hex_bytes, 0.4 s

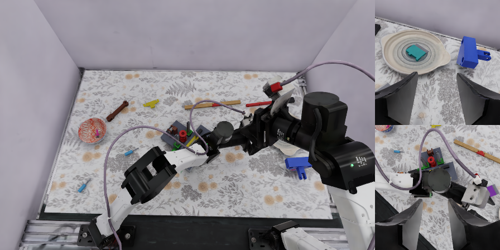R 161 533 271, -60 50 63, 77 16 61, 36. L 279 768 339, 98 4 20, 20 -15 -97, 57. Camera 909, 0 89 46, 100 0 0

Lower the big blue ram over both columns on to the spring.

80B7FB7F97F88017F19EA68593092276081589D60F
